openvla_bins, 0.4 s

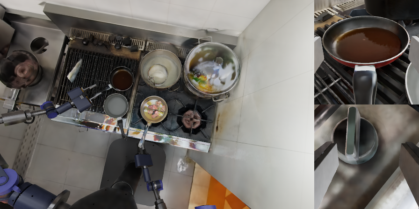R -132 321 1308, -25 -83 50, -65 -24 -72, 45. L -409 -100 1124, 79 -52 31, 57 82 -7, 62. Camera 1240, 0 -14 -99

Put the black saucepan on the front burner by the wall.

127 128 128 128 128 129 126 133 124 140 125 124 128 174
